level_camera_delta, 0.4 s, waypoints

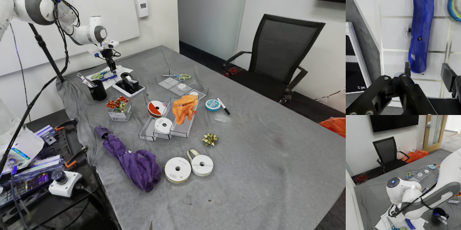R -451 590 1110, 3 100 -7, -54 8 83, 47. Camera 629, -4 68 73, 100 6 0

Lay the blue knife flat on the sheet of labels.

R486506479508501502501
